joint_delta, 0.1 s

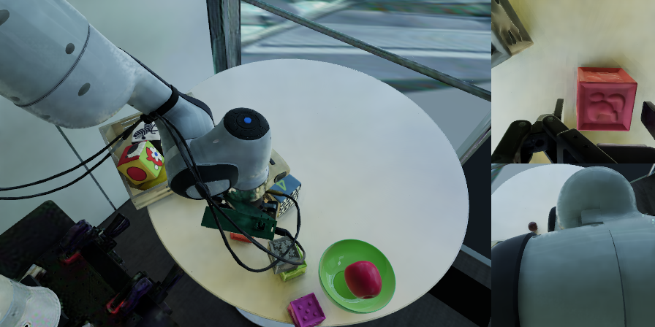R joints -13 18 -12 -136 11 153 -58, 455 -224 56, 1 0 -100, -44 90 0, 78. Camera 191 -442 758, 46 37 -81, 63 -77 0

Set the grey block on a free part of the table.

R534424458498457424656499
